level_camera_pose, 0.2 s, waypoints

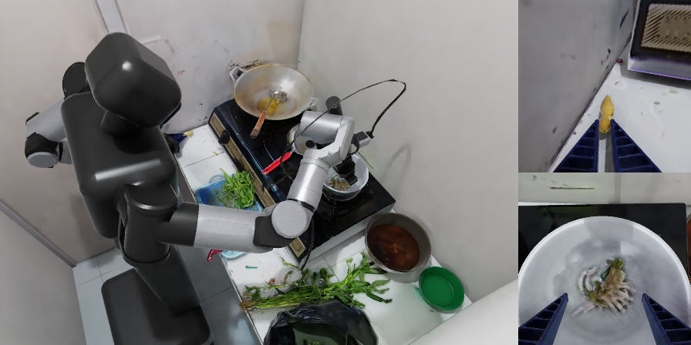R 260 876 626, 38 90 22, 48 1 -88, 79. L -311 1056 947, 59 31 74, 77 3 -63, 14. Camera 1081, 0 81 58, 100 0 0
R565719407538590522548501412079 L422764487559531574577503437014

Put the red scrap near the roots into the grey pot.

R558708400537590525551503414080 L424761488556536575577512437007
